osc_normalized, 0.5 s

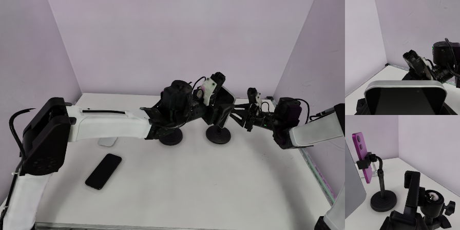R 416 -210 190, 47 88 -5, 88 -47 -1, 26. L 350 -153 286, 53 -85 -5, -85 -52 -11, 71. Camera -152 -2 645, 76 2 -65, 3 -100 1

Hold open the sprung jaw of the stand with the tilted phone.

[0.000, 0.000, 0.000, 0.000, 0.000, 0.000, 1.00, 0.002, 0.000, -0.004, 0.000, 0.000, 0.000, 0.38]
